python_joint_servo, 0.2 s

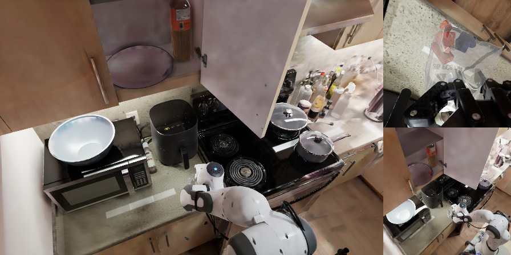R joints 24 -6 -29 -150 15 160 -49, 489 -31 143, 25 11 -96, -51 86 -4, 27. Camera -36 240 1279, 62 -29 -73, -42 -91 1
arm.servo_j([0.415, -0.105, -0.503, -2.626, 0.265, 2.784, -0.852])
arm.gripper.move(0.027)

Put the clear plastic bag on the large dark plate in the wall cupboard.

arm.servo_j([0.412, -0.131, -0.505, -2.639, 0.241, 2.765, -0.822])
arm.gripper.move(0.000)
